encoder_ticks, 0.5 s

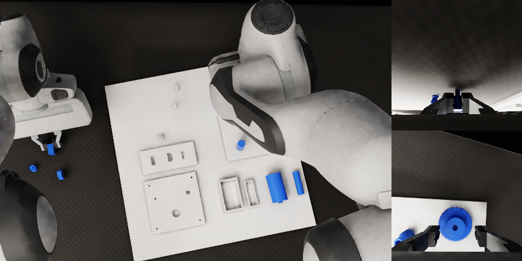R joints 10 43 4 -100 -6 144 49, 643 -92 45, 1 -1 -100, 25 -97 1, 52. L joints 12 47 -1 -96 0 99 45, 489 342 21, -69 -15 -71, 19 -98 2, 11. Camera 276 35 1121, 21 0 -98, 0 -100 0
2164,2541,2094,909,1980,3683,2602,52,2187,2587,2034,951,2049,3174,2561,11

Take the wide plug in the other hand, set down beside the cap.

2166,2543,2095,915,1992,3674,2591,54,2183,2599,2038,969,2056,3163,2555,0
